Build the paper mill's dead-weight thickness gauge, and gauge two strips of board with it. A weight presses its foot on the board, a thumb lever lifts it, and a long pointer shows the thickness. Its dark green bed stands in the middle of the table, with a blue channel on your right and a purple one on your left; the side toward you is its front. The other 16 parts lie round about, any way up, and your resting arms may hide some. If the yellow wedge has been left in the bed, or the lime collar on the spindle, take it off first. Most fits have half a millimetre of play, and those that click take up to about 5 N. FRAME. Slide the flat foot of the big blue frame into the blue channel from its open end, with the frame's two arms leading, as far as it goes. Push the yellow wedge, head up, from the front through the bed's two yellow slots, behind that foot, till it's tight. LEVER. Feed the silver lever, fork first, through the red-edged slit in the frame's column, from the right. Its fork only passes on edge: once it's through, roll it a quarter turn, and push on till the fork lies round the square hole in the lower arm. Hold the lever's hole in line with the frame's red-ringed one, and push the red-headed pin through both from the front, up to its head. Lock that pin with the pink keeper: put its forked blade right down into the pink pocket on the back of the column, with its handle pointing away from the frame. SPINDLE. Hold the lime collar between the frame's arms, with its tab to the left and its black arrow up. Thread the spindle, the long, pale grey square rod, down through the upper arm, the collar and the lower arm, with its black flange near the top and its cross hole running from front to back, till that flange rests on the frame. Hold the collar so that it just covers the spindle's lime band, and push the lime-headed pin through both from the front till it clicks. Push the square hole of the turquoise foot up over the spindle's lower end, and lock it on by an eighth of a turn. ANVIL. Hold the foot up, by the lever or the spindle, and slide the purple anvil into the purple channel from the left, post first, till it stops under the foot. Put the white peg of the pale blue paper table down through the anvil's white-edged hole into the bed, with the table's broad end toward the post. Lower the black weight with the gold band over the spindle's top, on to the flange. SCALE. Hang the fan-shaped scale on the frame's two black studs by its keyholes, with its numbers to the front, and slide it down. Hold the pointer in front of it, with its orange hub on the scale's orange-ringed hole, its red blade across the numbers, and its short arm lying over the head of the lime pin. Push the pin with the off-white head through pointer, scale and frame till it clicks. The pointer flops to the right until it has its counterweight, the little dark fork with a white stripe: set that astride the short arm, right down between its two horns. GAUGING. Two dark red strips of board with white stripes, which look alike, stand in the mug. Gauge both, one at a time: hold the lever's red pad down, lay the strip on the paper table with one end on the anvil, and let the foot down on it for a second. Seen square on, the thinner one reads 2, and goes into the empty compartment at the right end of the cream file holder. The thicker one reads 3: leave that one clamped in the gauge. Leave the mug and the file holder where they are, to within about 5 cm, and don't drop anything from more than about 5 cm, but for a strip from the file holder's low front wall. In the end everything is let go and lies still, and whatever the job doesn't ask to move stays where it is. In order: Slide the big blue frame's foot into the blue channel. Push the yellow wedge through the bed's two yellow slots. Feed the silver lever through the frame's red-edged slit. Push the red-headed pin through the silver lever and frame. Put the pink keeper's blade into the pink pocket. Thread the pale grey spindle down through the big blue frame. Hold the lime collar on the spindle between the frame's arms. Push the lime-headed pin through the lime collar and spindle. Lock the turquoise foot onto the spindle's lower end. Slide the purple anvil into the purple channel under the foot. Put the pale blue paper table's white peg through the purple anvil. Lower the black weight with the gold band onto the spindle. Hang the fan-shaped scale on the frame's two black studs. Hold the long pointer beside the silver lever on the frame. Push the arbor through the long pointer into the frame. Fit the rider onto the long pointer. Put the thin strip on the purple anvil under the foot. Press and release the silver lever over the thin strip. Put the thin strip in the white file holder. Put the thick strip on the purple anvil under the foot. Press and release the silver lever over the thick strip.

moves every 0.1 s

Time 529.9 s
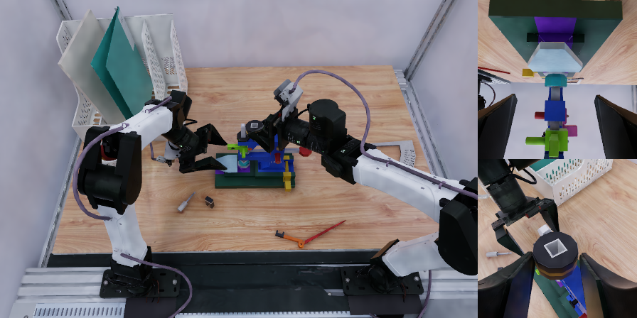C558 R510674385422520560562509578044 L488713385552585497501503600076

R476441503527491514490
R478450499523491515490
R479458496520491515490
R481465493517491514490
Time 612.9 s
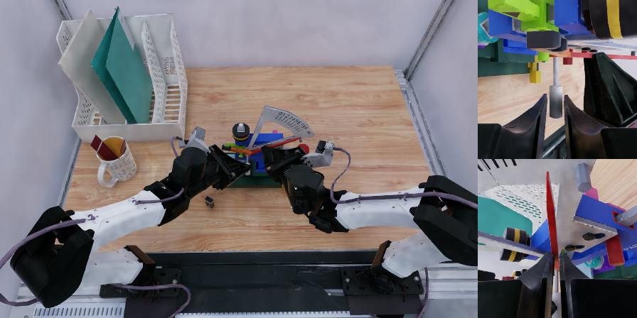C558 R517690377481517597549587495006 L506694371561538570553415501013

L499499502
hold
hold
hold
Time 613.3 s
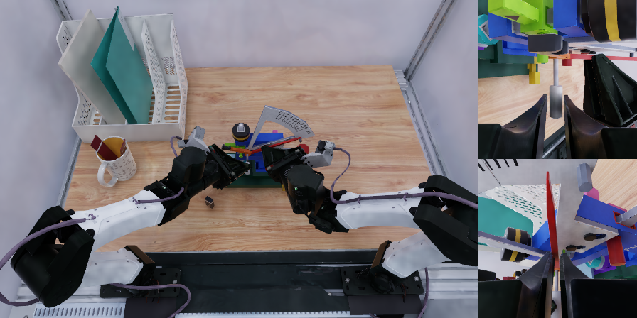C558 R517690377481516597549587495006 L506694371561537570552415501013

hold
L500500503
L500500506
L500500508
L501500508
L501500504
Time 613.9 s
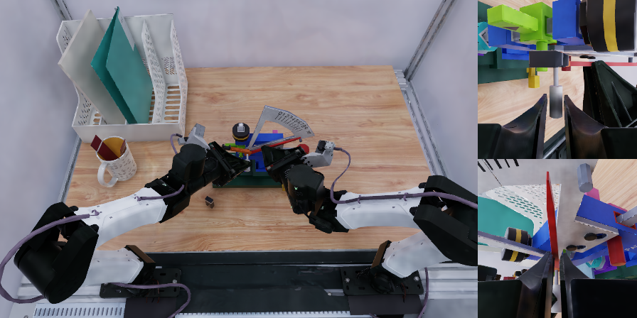C558 R517690377481516597549587495006 L506694373561537570552414500013

hold
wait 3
L501500504
L501500507
L501500507
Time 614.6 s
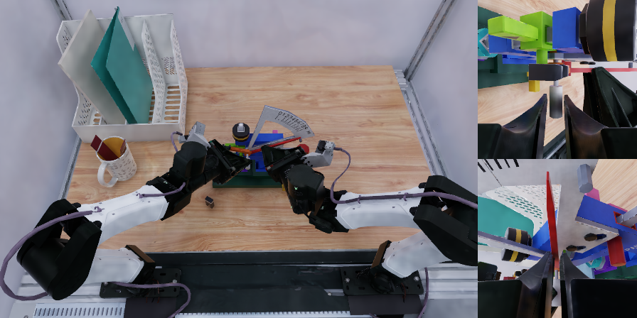C558 R517690377481516597549587495006 L506694375560537571552415501013

L501500506
L501500506
L501500505
L500500506
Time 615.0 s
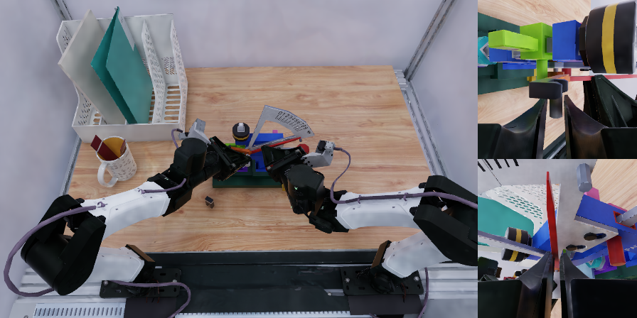C558 R517690377481516597549587495006 L506694377560537571552415501013

L500501507
L500501506
L501501504
L501501502
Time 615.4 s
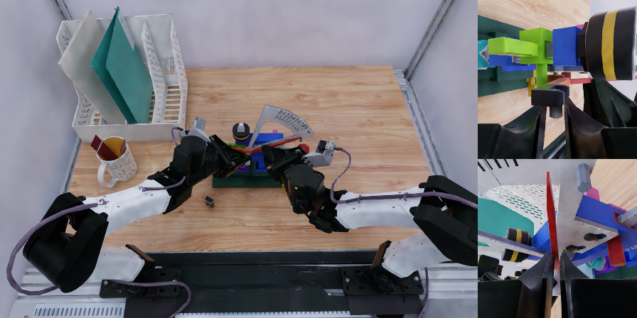C558 R517689378482516597548587495006 L506694378561537570552414500013

L500501502
L500501502
L501501502
L501501502
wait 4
L500501501500499500520
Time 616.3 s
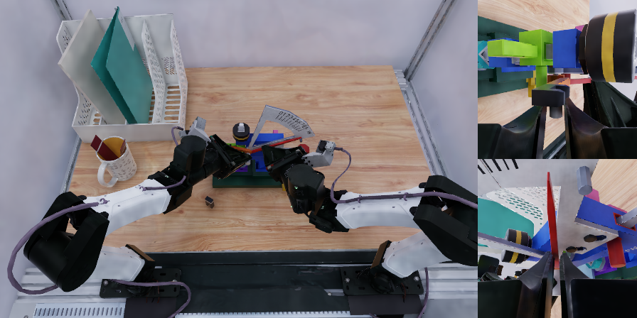C558 R517690378482516597548588494006 L506694378561537570552414500013

L500501501500499500520
L500501501500499500518
hold
L499498500
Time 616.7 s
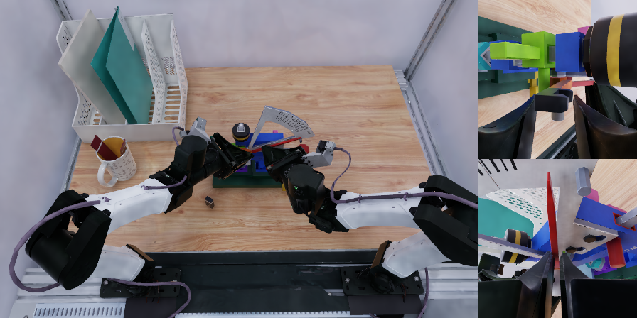C558 R517690378482516597548587494006 L506694379561538570552415501032

L499498499
L499498499
L500498499
L500498499
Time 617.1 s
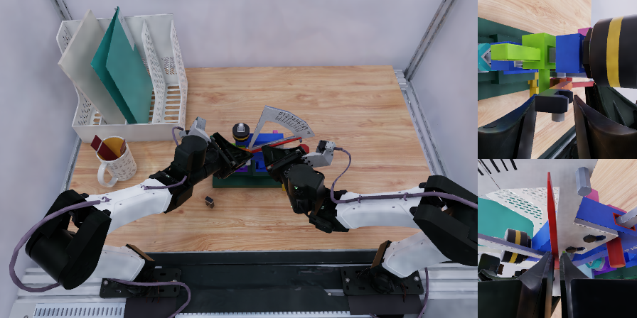C558 R517690378482516597548587494006 L506694379560538570552415501032

R500500500500500499535 L500498498
R500500500500500499535 L500498498
R500499500500500499531 L500499498
R500497501
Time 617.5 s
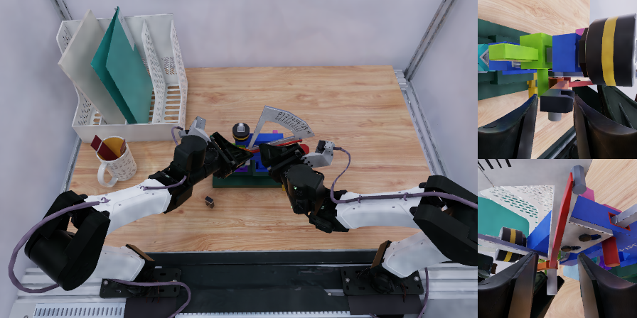C558 R517691377482518597551586494040 L506694379561537571552414500032

R499496501
R499495501
R499495500
R499495501
R499495501
R499495501
R499495500
R499495500
R499496501
R499497501
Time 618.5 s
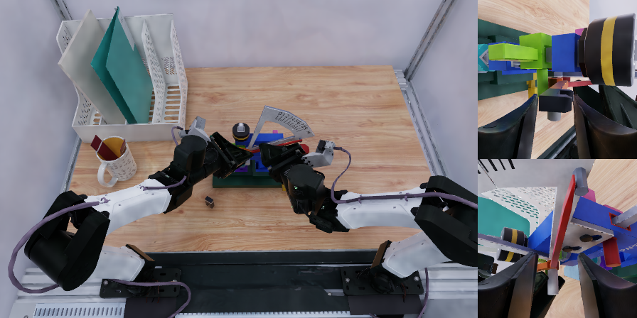C558 R517690377482517597551586494040 L506694379561537571552414500032

R499498501
R499498500
hold
hold
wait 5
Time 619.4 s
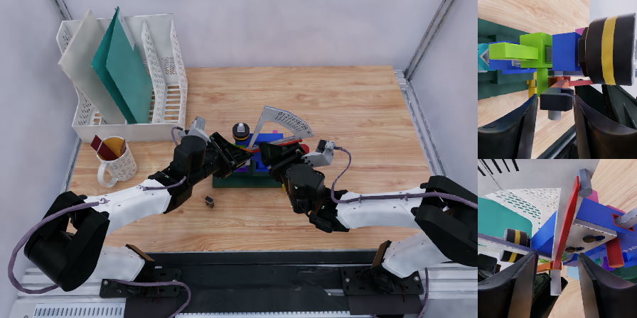C558 R517690378482517597549587494040 L506694379560537571552414500032

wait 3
R501502501
R502502501500501499500 L499502500
R505502492499502499500 L498501493499500501500
R507503483499502498500 L496501485
R508502473499502498500 L494498477
R508506465498500496500 L490497472
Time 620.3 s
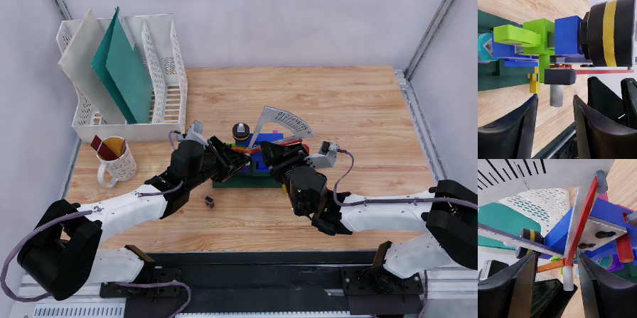C558 R517684374482513598545589496040 L504693374561536571551414500032

R510517468496499492500 L490498475499500502500
R512525476495499488500 L490502479499500504500
R516530485494499482500 L488509486501502510500
R518533489493498477500 L486518489503503516500
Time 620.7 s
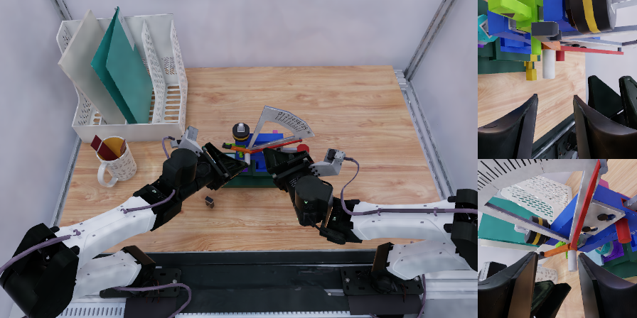C558 R519683368482514597547588496040 L502690368561535571552415497032

R524533489492496470500 L478525489509506526509
R530532489491495465500 L473530488514509534509
R534530489490493462500 L465532484519513542507
R536528489489492460500 L461533482522517547500
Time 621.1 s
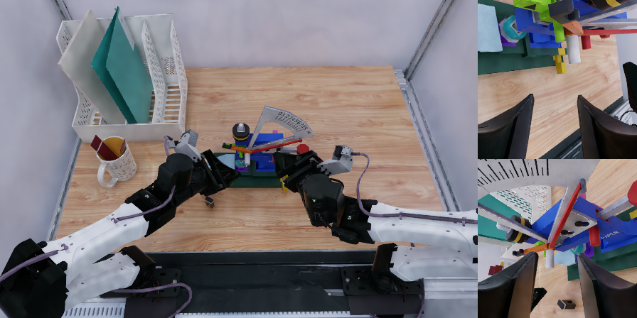C558 R528684366484520597564577494040 L496695365557541572571432483040

R535525489489490460500 L458534481522519550500
R535521488488488460500 L458534481522520551500
R537520486487486459500 L461533482519519548500
R538519485485484459500 L464531483517518544500
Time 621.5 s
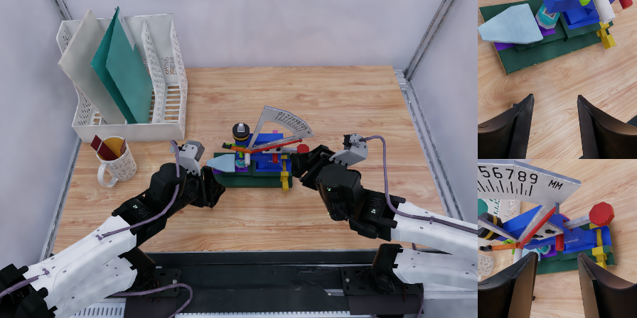C558 R539683366486529595583556495040 L486701359551547572586470459040

R541518483484481459500 L470525487514515536500
R543517481482478459500 L475520490511512529500
R545515481483476461500 L483518494508508521500
R544512480483475464500 L489518497505505514500
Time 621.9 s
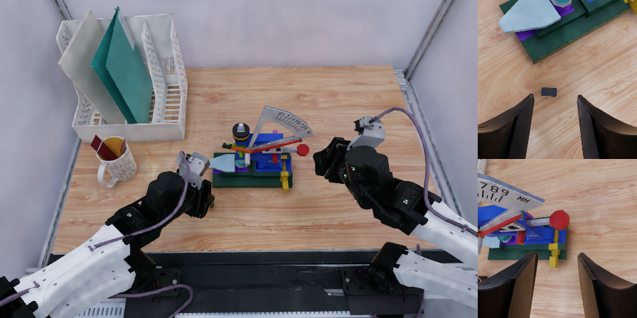C558 R555679365487540591596529501040 L480705356547550572585495448040

R540511481484475469500 L492522497502503510500
R535509482486475474500 L494522498500501507500
R529508484488475479500 L497514500500501505500
R524508485489475483500 L500505502501501503500
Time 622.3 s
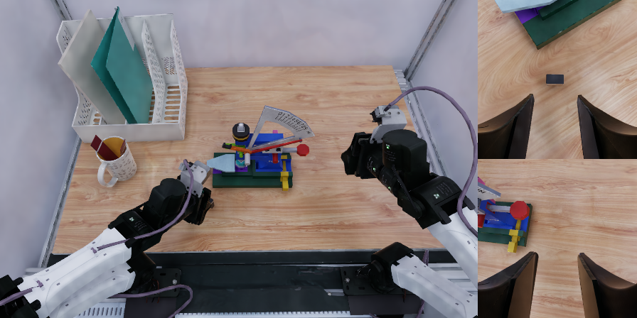C558 R571676364487549586599508510040 L478712354545554571585500447040

R520507486491476486500 L501499504502501501500
R518504487493476489500 L501498503
R516503489494478491500 L501499503
R516502490495479493500 L501500502
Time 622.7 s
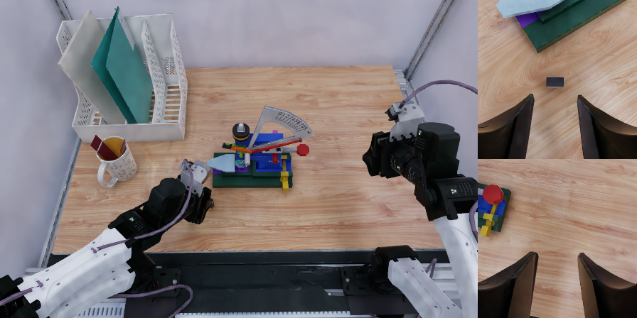C558 R582673363485553584598497519040 L478711355545553572585500447040

R512503492496482495500
R509505494496484497500
R504506495496488499500
R502505497496491500500
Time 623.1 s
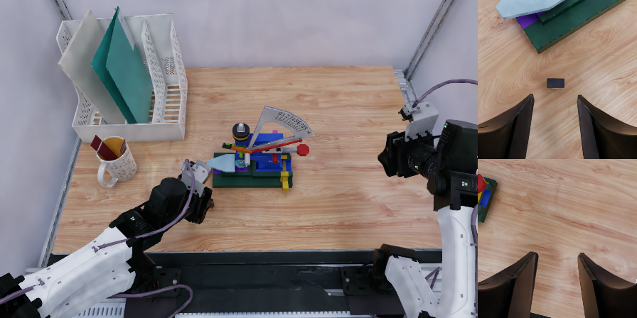C558 R590672362484554583597492524040 L478711355545553572584501446040

R497505498496492501500
R494506498497493502500
R492507498497493502500
R492507498496494503500
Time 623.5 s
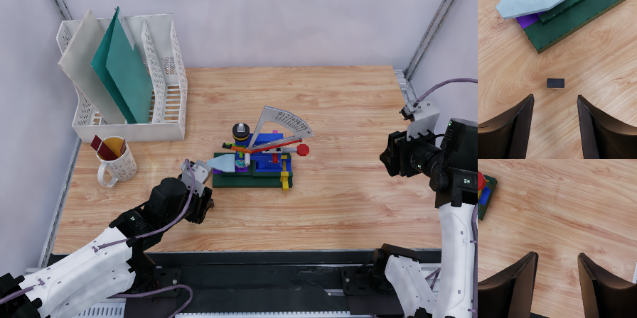C558 R590672363482554582596491526040 L478711355545553572584501446040

R493508498496495503500
R493508497496496503500
R494507498497496503500
R495505498498497502500
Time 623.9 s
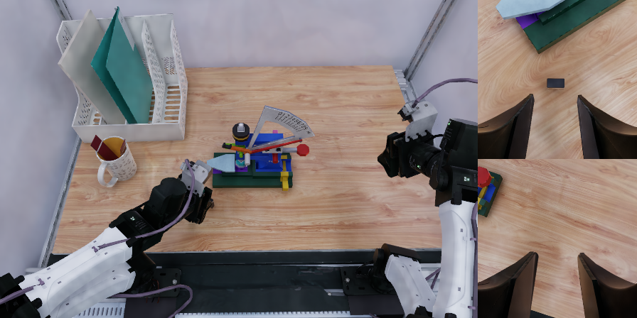C558 R589673362479555581595493530040 L478711355545553572584501446040

R497504499
R499503499
R500503500
R500502500
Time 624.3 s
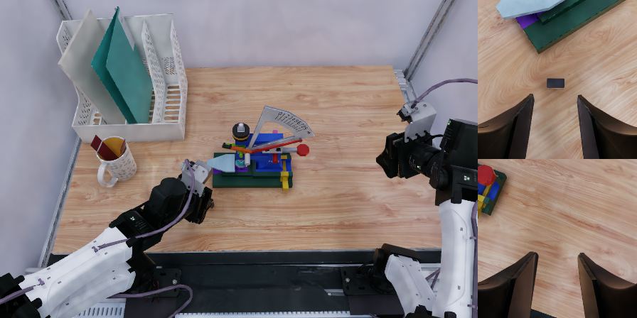C558 R588673362477556580595494531040 L478711355545553572584501446040

hold
R501502500
R501502500
R501502500
hold
R501502500
R502502500
R501502500
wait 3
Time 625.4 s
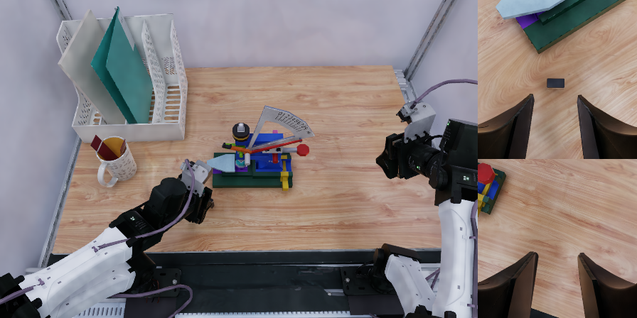C558 R588674362477556579595494531040 L478711355545553572584501446040

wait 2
L501500501
L502500503501500499500
L503502504
L504503505
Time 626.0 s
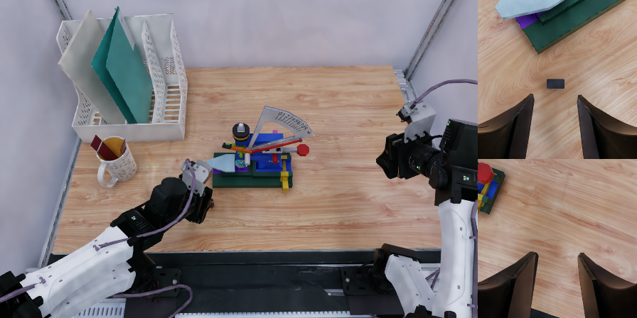C558 R589674362478556579595494531040 L479712355545553572584501446040

L503506506
L503508506502500499500
L503508506
L503507506503500498500
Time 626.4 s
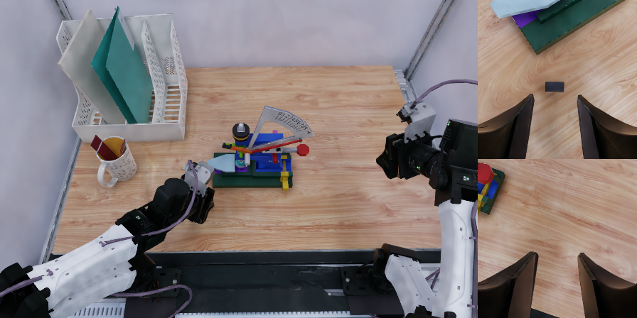C558 R588674362478556580595494531040 L480715356545554571584502446040

L503505506503500498500
L502505506503500498500
L502505506
L502505506
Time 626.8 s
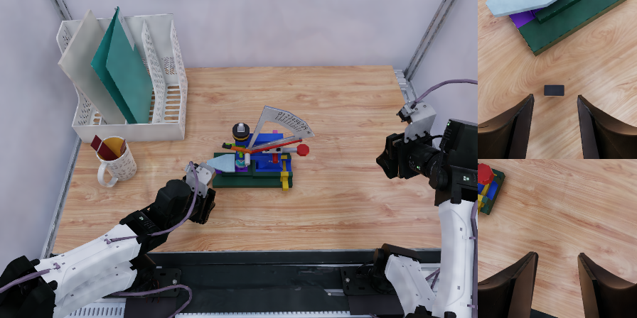C558 R589674362478556580595494531040 L480717357545553572584501446040

L502505506
L502504506
L501504506
L501504505
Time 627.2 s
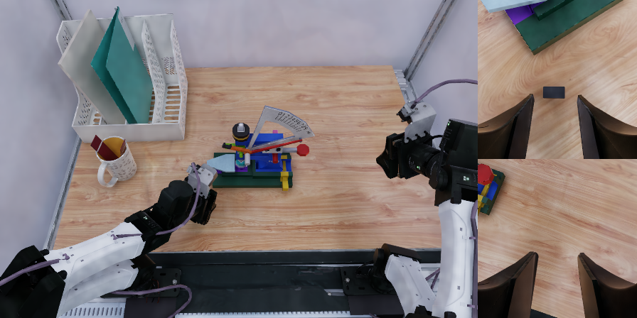C558 R589674362478556580595494531040 L481720358545554571584501446040

L501503505502500500500
L501503504
L500504503
L499504502501500501500
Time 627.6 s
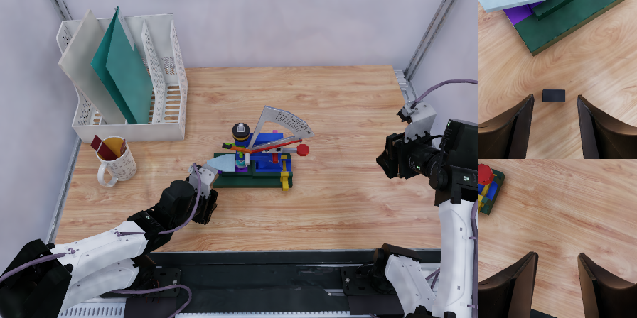C558 R589674362478556580595494531040 L481722358545554571584501446040

L499503502
L498502502
L499500502
L499499502
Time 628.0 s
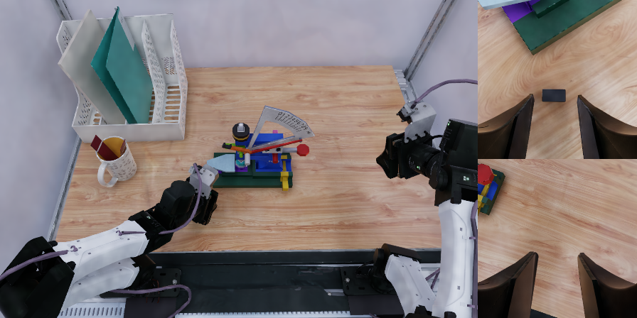C558 R589674362478556580595494531040 L481722358544555571584502446040

L499500502
L499500502
L498500501
L498501501
hold
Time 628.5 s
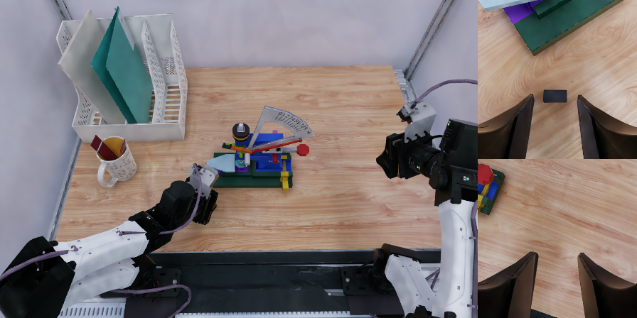C558 R589674362478556580595494531040 L481722359544554571584502446040

hold
hold
hold
hold
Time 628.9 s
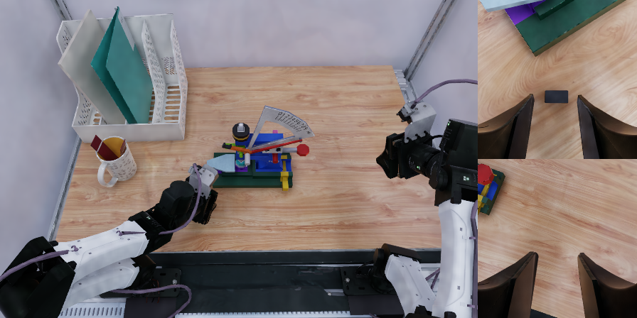C558 R589674362478556580595494531040 L481722359544554572584503446040

L500500499500500499460
L500500500500500499460
L500499500500500499472
L500499500500500500480
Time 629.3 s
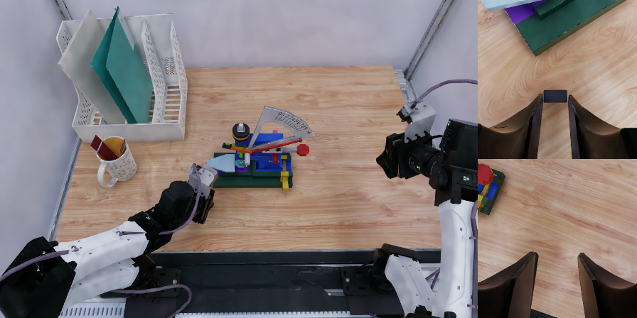C558 R589674362478556580595494531040 L480722359544554572584502446022

L500499499500500500480
L501499499500500500480
hold
hold
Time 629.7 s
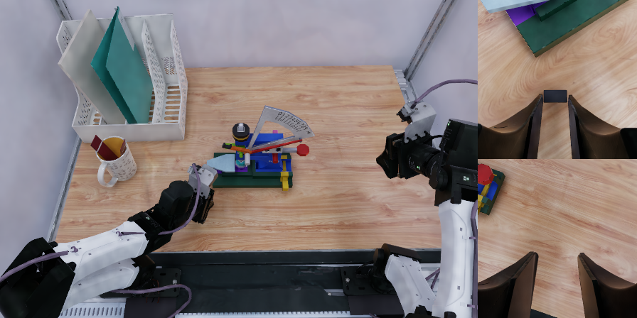C558 R589674362478556580595494531040 L480722359544553572584502446022

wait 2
L498500497498500502490
L495499496497499503490
L496489495497500503490
L498481496497500503490
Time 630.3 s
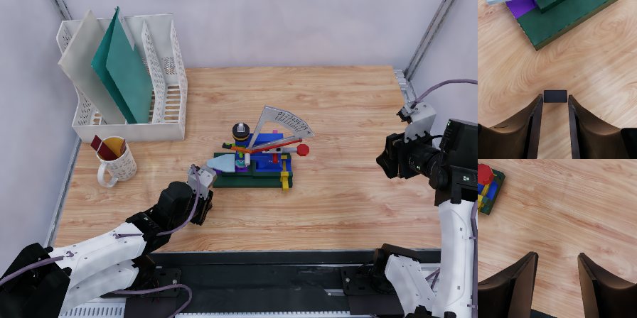C558 R589674362478556580595494531040 L479722357544556571584503446022

L501473499499501502490
L504469501
L504474502500505504490
L504478503498507507490
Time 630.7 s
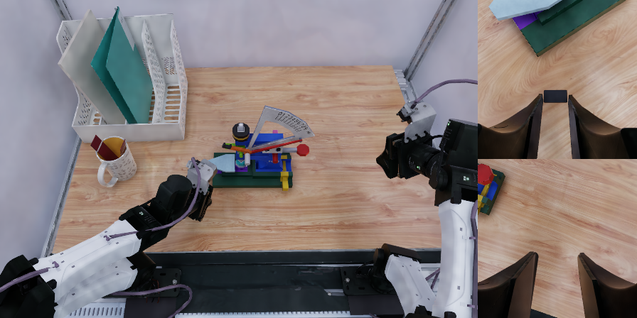C558 R589674362478556580595494531040 L480715357544556570583503445022

L506476505497513511490
L509472505495517515490
L511464509495520516490
L513461510494522516490
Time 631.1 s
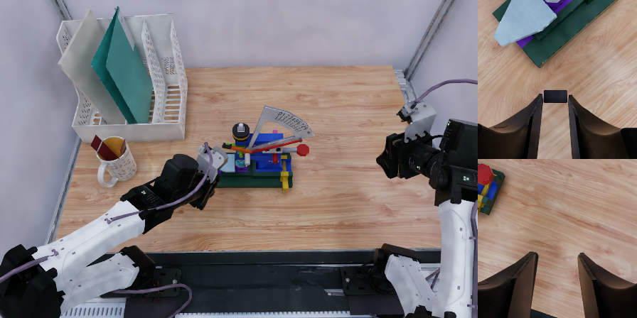C558 R589674362478556580595494531040 L483705360546564562574510434022

L512464509494521514490
L510467508495520512490
L509473505495518510490
L508477504494518510490
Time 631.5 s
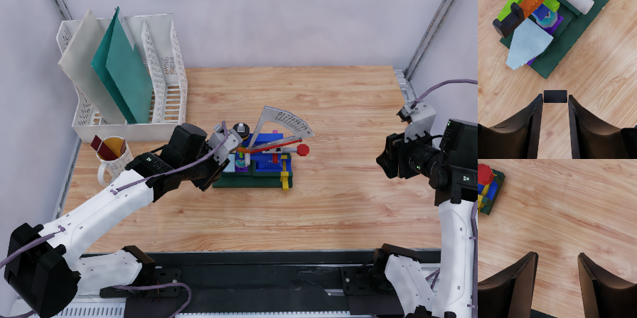C558 R589674362478556580595494531040 L487695364549571551561515422022

L508478505494516508490
L508479506495515507490
L506482505496513505490
L506484504496512504490
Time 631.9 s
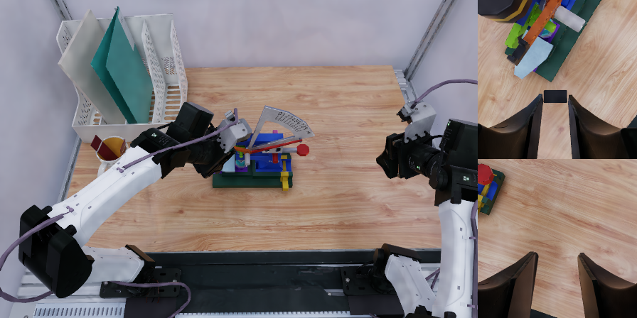C558 R589674362478556580595494531040 L490689367550576543550515415022

L505486503496512504490
L506486504496511503490
L506487503496511503490
L505488503496510502490
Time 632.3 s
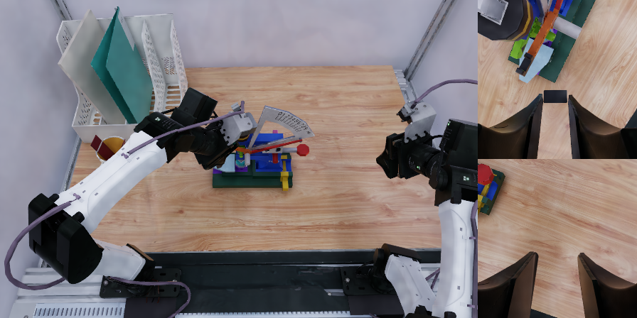C558 R589674362478556580595494531040 L492685368551578536542514410022

L505489503497509502490
L505489503497509501490
L505490503497509501490
L505490503497508500490
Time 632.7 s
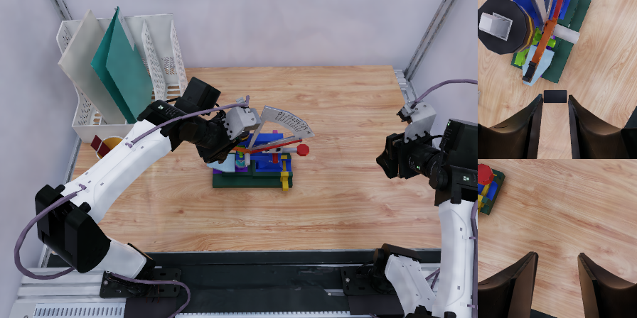C558 R589674362478556580595494531040 L493682370551580532535514407022

L504491503497508500490
L504492502497507500490
L504492501496507500490
L505492501496507500490
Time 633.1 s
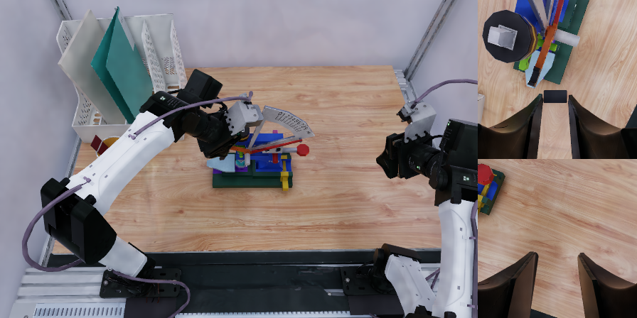C558 R589674362478556580595494531040 L494681371552581528530513406022

L505492501496508500490
L504492501496508500490
L504492501496509500490
L505491501495509500490
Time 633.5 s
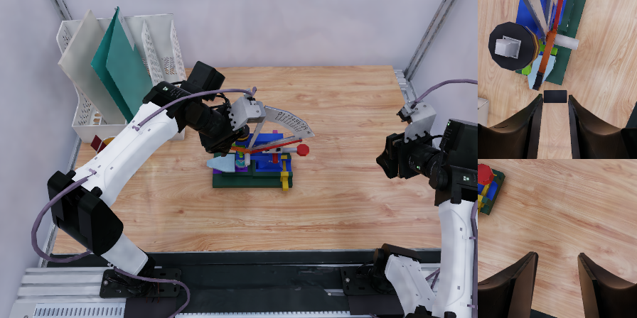C558 R589674362478556580595494531040 L495679372553582523525511404022

L506491501495510500490
L506491501495510500490
L505493500495510500490
L504493499494510499490
